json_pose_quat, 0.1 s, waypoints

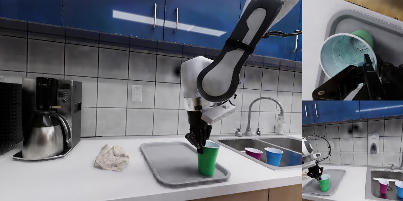R 423 88 107, 10 -25 -96, -31 91 -27, 12. Camera -61 439 311, 96 -28 -4, -27 -96 5
{"arm": {"position": [0.423, 0.088, 0.107], "rotation": [0.028, -0.161, 0.977, -0.133], "gripper": 0.012}}

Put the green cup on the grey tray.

{"arm": {"position": [0.435, 0.090, 0.105], "rotation": [0.042, -0.157, 0.977, -0.136], "gripper": 0.034}}
